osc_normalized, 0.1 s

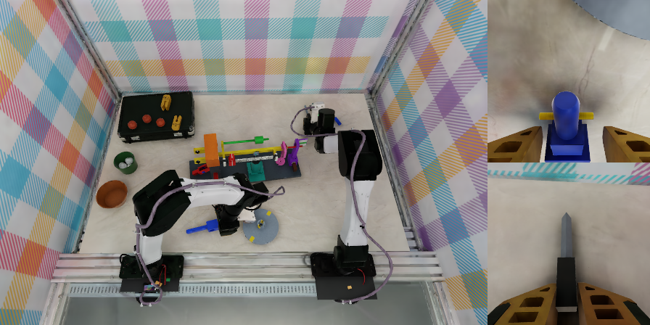R 588 -273 15, 86 10 -49, 12 -99 1, 12. L 137 85 22, -7 32 -94, -97 -23 0, 41. Camera -163 1 960, 50 1 -87, -1 -100 -1

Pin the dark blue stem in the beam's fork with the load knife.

[0.000, 0.000, 0.000, 0.000, 0.000, 0.000, 1.00, 0.000, 0.000, 0.000, 0.000, 0.000, 0.000, 0.10]
